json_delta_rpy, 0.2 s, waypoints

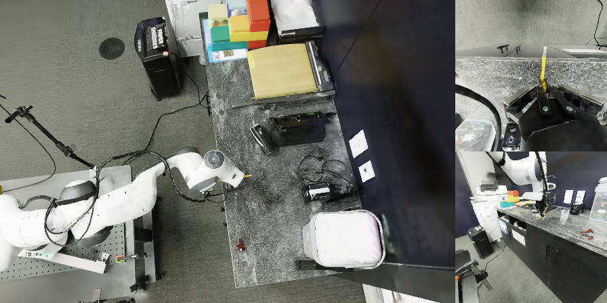R 808 176 55, 18 1 -98, -7 100 0, 6. Camera 768 -132 1427, 3 30 -95, 100 -10 0

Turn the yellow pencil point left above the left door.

{"arm": {"position": {"x": 1.9, "y": -0.3, "z": 0.3}, "rotation": {"roll": 0.1, "pitch": 0.0, "yaw": -0.1}, "grip": 0.00}}
